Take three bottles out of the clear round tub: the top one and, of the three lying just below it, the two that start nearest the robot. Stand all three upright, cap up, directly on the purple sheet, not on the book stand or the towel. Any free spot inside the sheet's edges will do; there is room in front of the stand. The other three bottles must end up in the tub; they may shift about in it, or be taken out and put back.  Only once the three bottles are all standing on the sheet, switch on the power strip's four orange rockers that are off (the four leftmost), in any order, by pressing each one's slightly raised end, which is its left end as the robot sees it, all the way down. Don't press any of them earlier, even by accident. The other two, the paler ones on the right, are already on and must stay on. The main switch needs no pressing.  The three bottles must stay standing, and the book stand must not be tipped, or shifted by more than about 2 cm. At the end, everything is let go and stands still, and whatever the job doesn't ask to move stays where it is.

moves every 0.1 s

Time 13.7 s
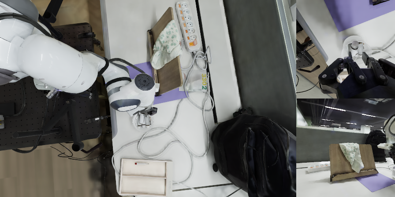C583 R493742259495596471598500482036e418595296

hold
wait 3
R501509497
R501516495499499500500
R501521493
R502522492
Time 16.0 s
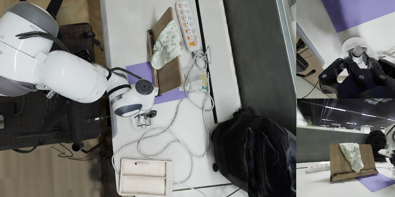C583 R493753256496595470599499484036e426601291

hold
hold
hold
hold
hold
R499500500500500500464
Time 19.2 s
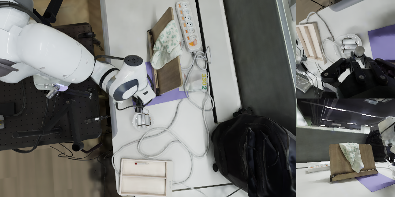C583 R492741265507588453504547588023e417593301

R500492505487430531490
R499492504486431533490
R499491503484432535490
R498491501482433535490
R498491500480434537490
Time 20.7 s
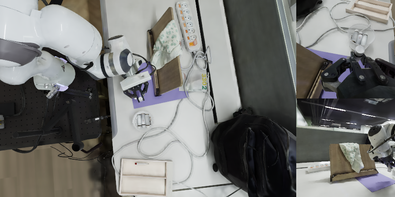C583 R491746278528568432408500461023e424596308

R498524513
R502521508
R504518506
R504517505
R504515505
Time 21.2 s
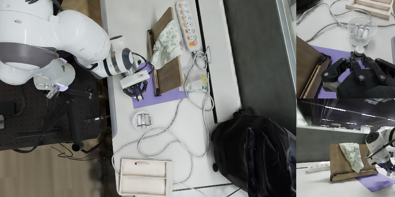C583 R490752280529567431408500461023e430600307

R503514506
R503513506
R503512506
R503511505
R503508504
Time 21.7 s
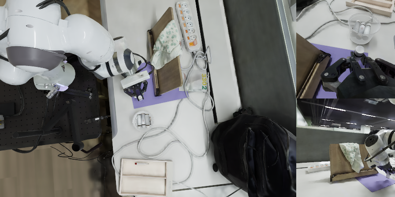C583 R490756281529567431408500461023e433603307

R502505504
R502503504
R502502503
R502501503
R502501503
R501501503
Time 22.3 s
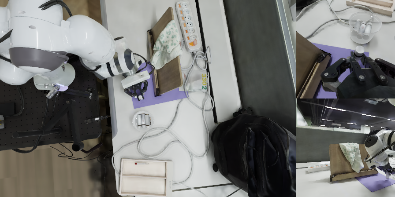C583 R490757281529567431408500461023e434603307

R501502503
R500501502
hold
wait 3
R500503500
R500506500
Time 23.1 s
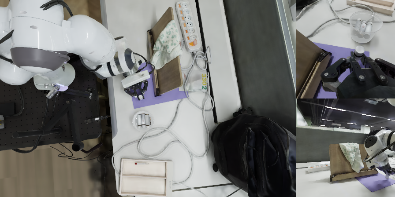C583 R491757282529567431408500461023e435604307

R500509500
R500511500
R501512500
R501510500
R501506500
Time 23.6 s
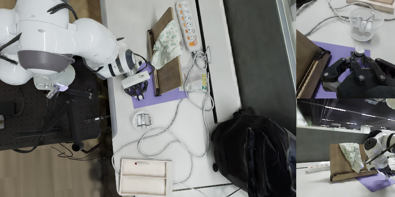C583 R490760282528567431408500462023e437606306

R501504500
R501504500
R501504500
R501504500
R500504500
R500504500
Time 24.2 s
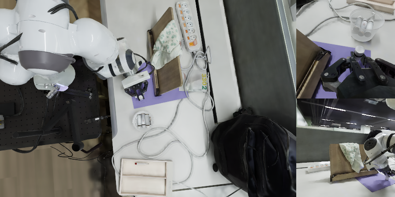C583 R491760282529566431408500462023e437606306

R500504500
R500504501501500500517
R500504501501500500517
R500504501501500501517
R499503500501500501509
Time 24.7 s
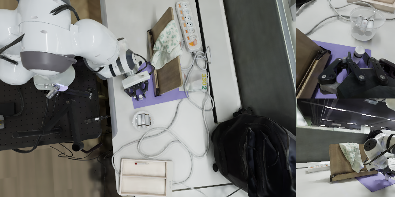C583 R491761282529567431408500462040e438607306

hold
R500498499
R500497500
R500497500
R499497501
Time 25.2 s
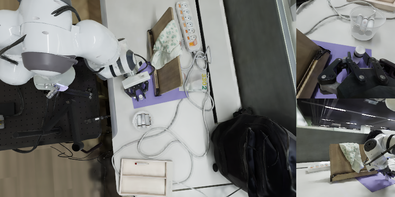C583 R491762282529567431408500462040e438607306

R499497500
R500497500
R499479502506499503500
R498462505512499505500
R496447502518500508500
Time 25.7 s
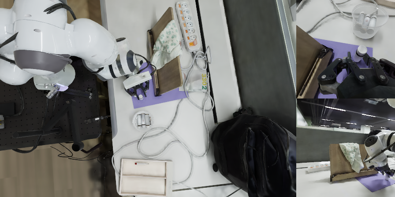C583 R492759284527574438408501461040e434604306

R493436496520501509500
R492443486521504508500
R491454479521506507500
R491473472521509507500
R492489468521511507500
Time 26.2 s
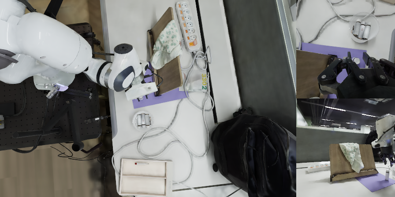C583 R493741279517590460405504470040e415592304

R494500466522512507500
R496506466522512507500
R499510467521511506500
R502515473519509506500
R503519480517507505500
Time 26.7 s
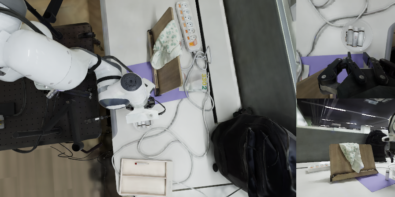C583 R493739264508598481401505487040e413592298

R501519490513505505500
R500521495511504506500
R499521499510503506500
R499520500510503506500
R498519499510502506500
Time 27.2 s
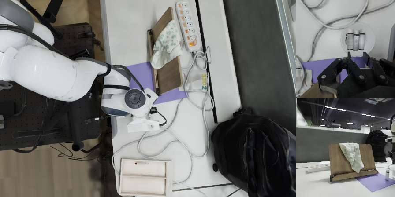C583 R494743260506599490400505493040e415595291

R498518499510502505500
R498518499509502505500
R498517500509502505500
R498516503508501505500
R498513505507501505500
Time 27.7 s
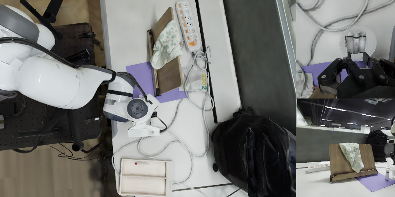C583 R495746257504600495400504497040e417597287

R497511507506500504500
R496509508506499504500
R496508508505499504500
R495508508505499504500
R497507506504500503500
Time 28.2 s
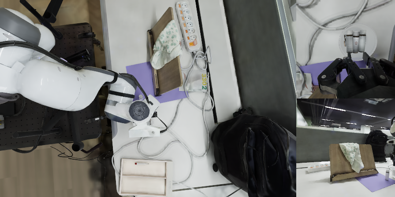C583 R494747258502600499400502497040e417598286

R498506504503500502500
R499503502
hold
hold
hold
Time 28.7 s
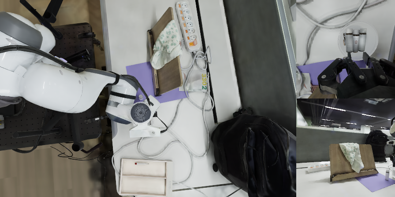C583 R494749259500600501400500497040e418599284

hold
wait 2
R498502500500499500460
R497505500500498500460
R497512500500498500464
R497520500500498500474
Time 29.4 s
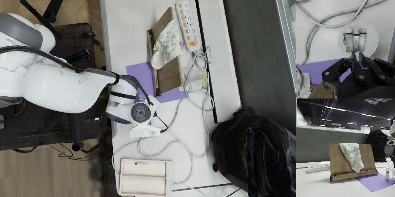C583 R494749259500600502400500496012e418600284

R497525500499498500483
R499528498499498499493
R502527497
R505526497
R506524497498500498500
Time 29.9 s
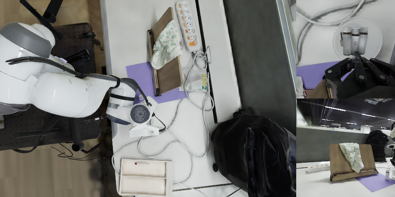C583 R492757260499600503400499494000e422603280

R506523497497501498500
R506523498497501498500
R504523498498502498500
R503520497498502499500
R503518497
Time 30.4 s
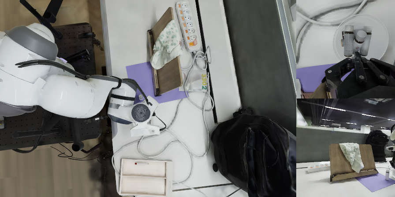C583 R493760260499600502400499493000e424605280

R503518497
R503518497
R502504497
R502491497
R502478492
R501465488
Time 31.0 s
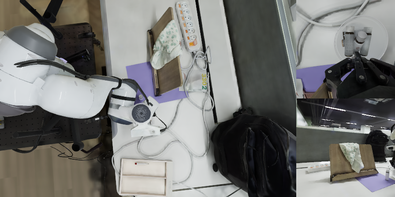C583 R494758259500600502400500494000e423605280

R499468489
R497476493
R496487498
R495495502
R495499503
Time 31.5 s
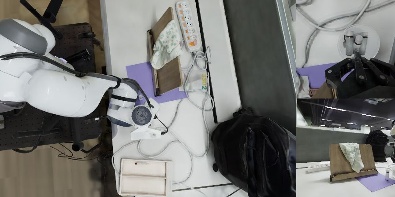C583 R494751256500600501400500495000e420601282

R495500502
R497499500
hold
R501499498
R502499499
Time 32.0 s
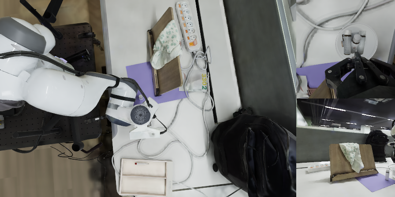C583 R493751257499600501400499495000e419601282

hold
hold
hold
R501498497500501499531
R502495494500502499531
R502495482500504499527
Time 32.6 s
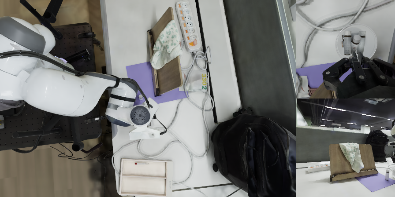C583 R493750256500600501400500496017e419600282

R502496475500506499518
R503498475500506500509
R503505477500504500500
R504511481
R504515485
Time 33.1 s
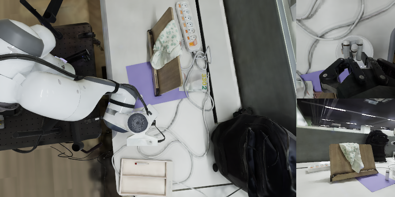C583 R493749249502600500400502502031e418601281

R505515488
R506517491
R506517493
R506518494
R506519495
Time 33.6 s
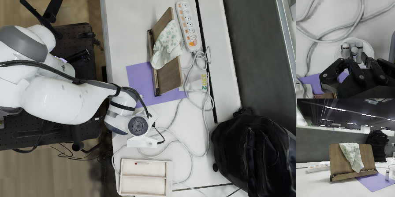C583 R492752248501600501400501503031e419602279

R506519495
R507517495
R507514494
R507512494
R507510494
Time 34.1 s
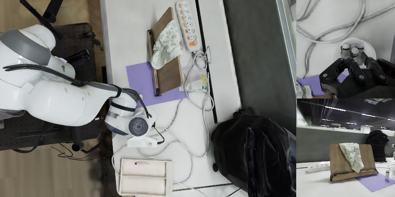C583 R492754247501600502400501502031e420604277

R506510495
R506509495
R506509496
R505507497
R503504498
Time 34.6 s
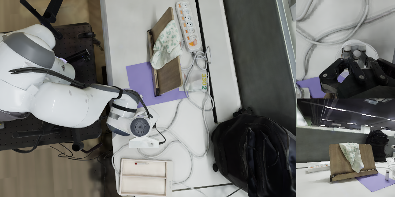C583 R494757246501600501400501500031e422606276

R502501500
hold
hold
hold
hold
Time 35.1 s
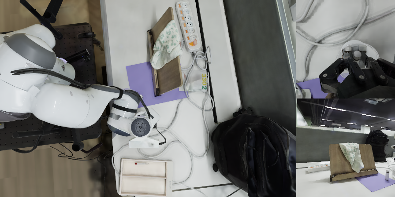C583 R494757246501600500400501502031e422606276

hold
hold
R499500501500501500469
R499500501500501500469
R499500501500500500473
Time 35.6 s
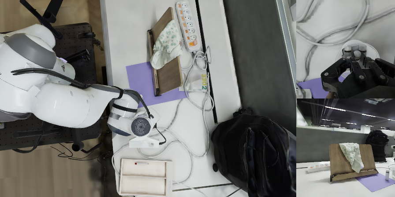C583 R494757246501600500400501502022e422606276

R498499500500500500478
R498499500500500500478
R498499500500500500478
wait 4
R498490496
R498482491
R498466489499500500490
R498452489498499500490
R497441497496497500490
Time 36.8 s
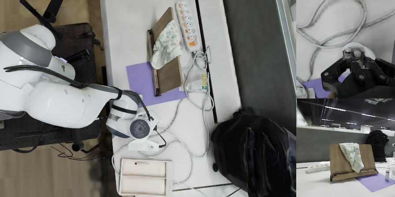C583 R495751243502600498400502504022e419603278

R495435505494495500490
R492442517489493500490
R488451526485491500490
R485462534480490499490
R485470538476491497490
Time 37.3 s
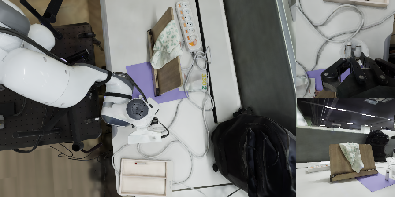C583 R495735248505598481400504493022e412593292

R485476542475491496490
R486480544475492495490
R488481544475492494490
R490481542475492493490
R491482525481495495490
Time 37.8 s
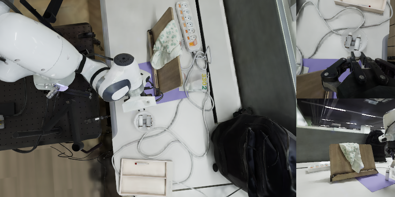C583 R492732267515588456403506477022e407589305

R493481523480496496490
R495480525478495495490
R497482520480496496490
R497485527481496495490
R497486529481496495490
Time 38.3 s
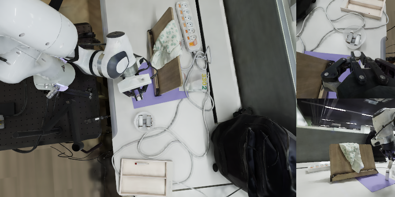C583 R489730280522577441405503470022e406588312

R498487531481496495490
R498492535481495495490
R499497537482495494490
R500502535484496495490
R503517527488497496490
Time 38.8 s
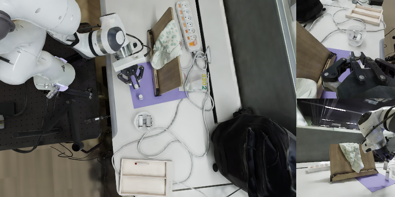C583 R485731294529564429407501462022e409589318

R505526518491498497490
R508530511493499497490
R511530505495501498490
R513526503496501498490
R514521501497501498490
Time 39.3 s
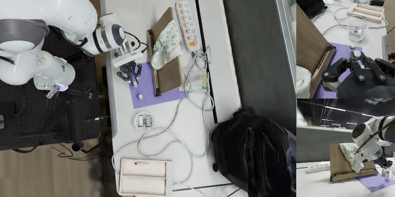C583 R484742299531560426408499460022e422595316

R514516499498501498490
R513512498498501498490
R513508498497501497490
R512506498497501497490
R512505498497501497490
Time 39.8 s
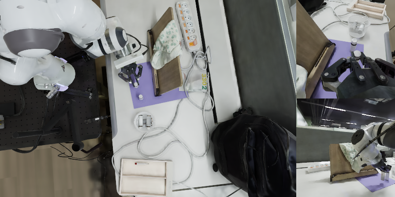C583 R484748299531560426408499461022e429599314

R512505498497501497490
R512503498497500497490
R512500498497500497490
R512498498497500497490
R512496497497501497490
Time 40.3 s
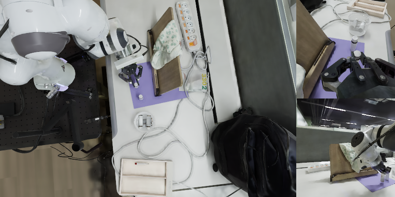C583 R484750299531560426408499461022e432601314

R512495497497501497490
R512494497497501497490
R509496499497500498490
R506498499
R502500500
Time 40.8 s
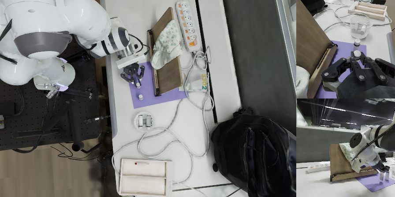C583 R487749299532557425408500461022e433601314

hold
hold
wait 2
R500502500
R500505500
R500508500
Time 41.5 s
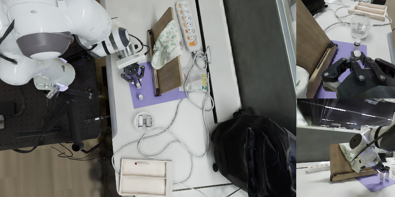C583 R487749298532557424408500461022e434602314

R500510500
R500512500
R500510501
R500507501
R500504501
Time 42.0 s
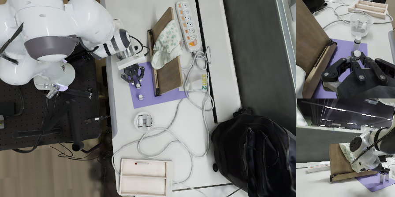C583 R487753298532557424408500461022e436604314

hold
hold
hold
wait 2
R500500500500500500518
R500500500500500500518
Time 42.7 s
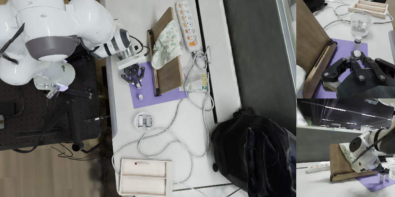C583 R487753298532557424408500461026e437605314

R500500500500500500518
R500500500500500500510
hold
hold
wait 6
R499487502507500503500
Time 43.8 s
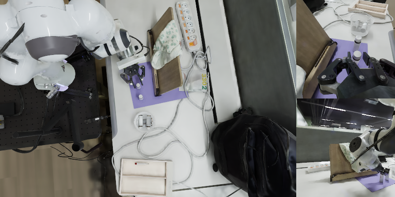C583 R487753299532557425408500461040e435604314

R498474505513500505500
R497467504520501508500
R495459500522500510500
R494461491523501510500
R492468485523502510500
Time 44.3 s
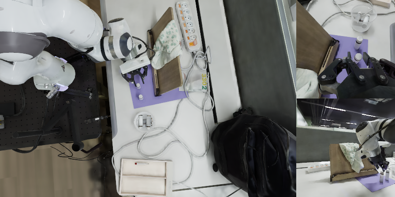C583 R489746299524577440406501465040e423595311

R493477478523505510500
R494485473523506510500
R497490470524507509500
R500493469524508509500
R503494469524508508500
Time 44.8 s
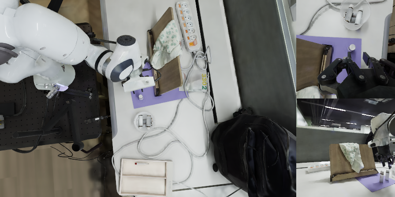C583 R487743288506593463403497478040e413591306

R507493469524507507500
R509493470524507506500
R510495470524507505500
R511497469524507506500
R511499468524507507500
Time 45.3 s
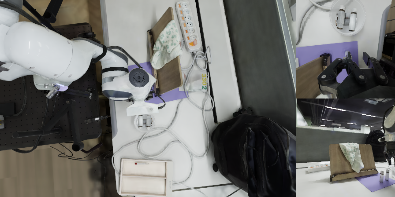C583 R487741275493599491401492491040e413592299

R513501466524507507500
R516503464525507507500
R517504463526507507500
R519505463526508506500
R519508464522506504500
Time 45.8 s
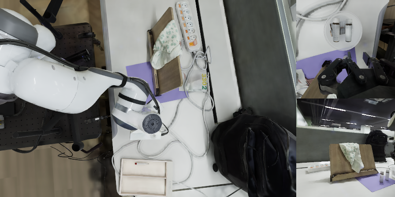C583 R488741261481597518402481501040e417599284

R519510468518504502500
R517510473514503500500
R515509480511501499500
R513507484508500498500
R511504487506499497500
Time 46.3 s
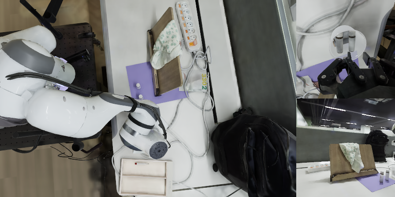C583 R491746252479593530403477504040e421608273

R509502489504498497500
R507501489504498497500
R506500489503498497500
R505501488503497497500
R504501489503497497500
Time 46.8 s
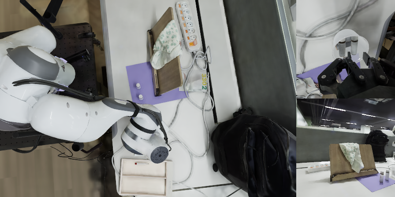C583 R493748249480593532403477504040e423611270

R504499491503497497500
R503498493503497497500
R503497495502497497500
R503496496502497497500
R503496496502497497500
